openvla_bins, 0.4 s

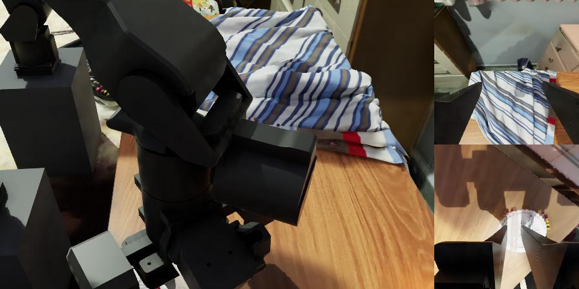R -38 133 441, -3 76 65, -82 35 -45, 19. L 31 -372 615, 78 45 44, 6 63 -77, 86. Camera 406, 1 -76 -65

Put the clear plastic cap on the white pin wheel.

128 125 125 128 128 128 55 128 128 128 128 128 128 255
